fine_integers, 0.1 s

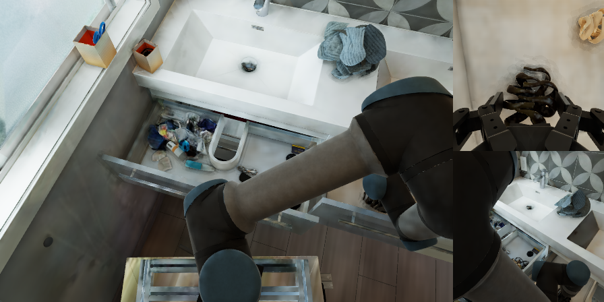R 440 -417 -205, 1 1 -100, 100 0 1, 67. Camera -12 -7 814, 41 15 -90, 31 -95 -2
44015,-41658,-20476,-22228,-22197,-128,6746

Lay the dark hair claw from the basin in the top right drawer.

44015,-41922,-20610,-22250,-22212,-116,2778
